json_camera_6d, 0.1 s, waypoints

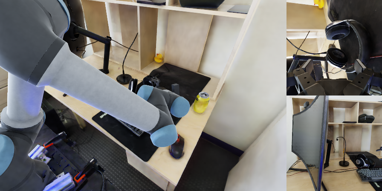R 49 -35 784, -31 -28 91, 13 94 33, 85. Camera 625, -1 -75 -66
{"arm": {"position": [0.049, -0.035, 0.784], "rotation": [0.941, -0.219, 0.256, 0.128, 0.935, 0.331], "gripper": 0.085}}

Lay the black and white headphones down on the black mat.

{"arm": {"position": [0.052, -0.083, 0.736], "rotation": [0.942, -0.226, 0.246, 0.167, 0.957, 0.239], "gripper": 0.085}}
